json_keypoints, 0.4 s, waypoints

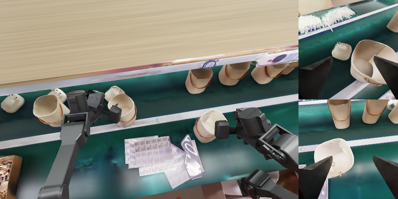R 236 -260 183, 64 -7 -76, -11 -99 0, 85. L 415 225 165, 68 -38 -62, -49 -87 -1, 86. Camera 55 101 822, 46 -8 -88, -17 -99 0
{"right": {"points": [159.4, -250.6, 274.9, 242.3, -207.2, 183.2, 230.4, -311.9, 183.4]}, "left": {"points": [333.7, 270.5, 239.9, 389.3, 178.7, 164.7, 441.5, 270.4, 165.4]}}

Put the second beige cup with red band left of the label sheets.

{"right": {"points": [159.2, -250.7, 274.8, 242.3, -206.9, 183.3, 230.4, -312.2, 183.4]}, "left": {"points": [334.7, 273.0, 238.5, 389.8, 181.4, 162.4, 442.3, 273.2, 163.5]}}
